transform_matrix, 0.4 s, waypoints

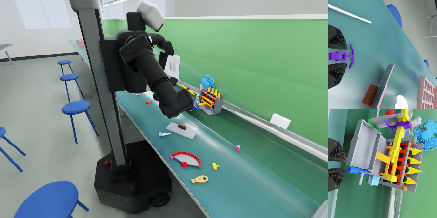R 323 -68 120, 80 25 -54, 36 -93 10, 10. L 32 572 47, -56 66 -50, 76 65 0, 22. Camera -78 -940 647, 23 83 -51, 96 -27 0
right matrix: 0.479 0.356 0.802 0.323 0.274 -0.929 0.249 -0.068 0.834 0.101 -0.543 0.120; gripper: 0.010
left matrix: -0.326 0.761 -0.561 0.032 0.381 0.649 0.658 0.572 0.865 0.001 -0.502 0.047; gripper: 0.022

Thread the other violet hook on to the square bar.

right matrix: 0.478 0.356 0.803 0.323 0.274 -0.929 0.248 -0.068 0.834 0.102 -0.542 0.121; gripper: 0.011
left matrix: -0.328 0.760 -0.561 0.019 0.376 0.649 0.661 0.589 0.867 0.006 -0.499 0.012; gripper: 0.036
